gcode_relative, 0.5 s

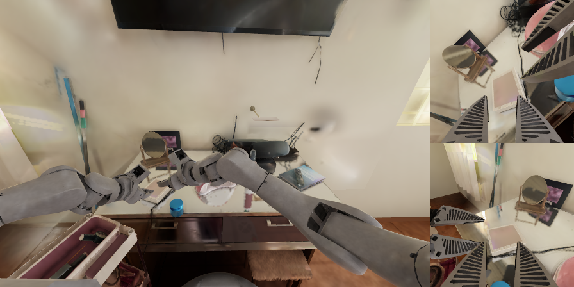R 360 236 152, 54 63 -56, 76 -64 1, 59. L 355 327 119, 78 -1 -62, -43 -74 -52, 59. Base. Camera -238 25 626, 89 0 -45, 0 -100 0

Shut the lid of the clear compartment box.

T1 G91 G1 X0.0 Y0.0 Z0.0 A0.0 B0.0 C0.0 S60.2
T2 G91 G1 X-1.7 Y0.4 Z-1.7 A0.1 B0.2 C-0.1 S60.1
